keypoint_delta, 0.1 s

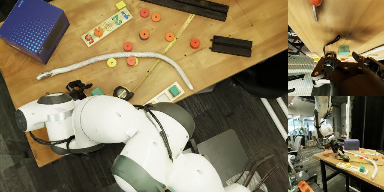R -181 1248 299, 53 75 40, -61 0 79, 71. Camera 1277, 0 97 23, 100 0 0

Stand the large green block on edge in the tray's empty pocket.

R500503501471504531520503467
